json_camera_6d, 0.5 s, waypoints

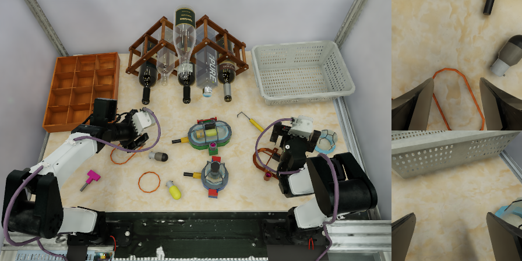R 340 -5 989, 34 -76 56, 94 23 -25, 88. L -191 17 996, 59 -4 81, 42 87 -26, 58. Camera 957, -4 -48 -87
{"right": {"position": [0.340, -0.005, 0.989], "rotation": [-0.056, -0.612, -0.789, 0.940, 0.235, -0.249], "gripper": 0.088}, "left": {"position": [-0.191, 0.017, 0.996], "rotation": [0.688, -0.498, -0.528, 0.424, 0.866, -0.263], "gripper": 0.058}}

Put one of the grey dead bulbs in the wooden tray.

{"right": {"position": [0.340, -0.005, 0.989], "rotation": [-0.056, -0.611, -0.789, 0.940, 0.235, -0.249], "gripper": 0.088}, "left": {"position": [-0.146, 0.058, 0.975], "rotation": [0.932, -0.041, -0.360, -0.133, 0.886, -0.445], "gripper": 0.046}}
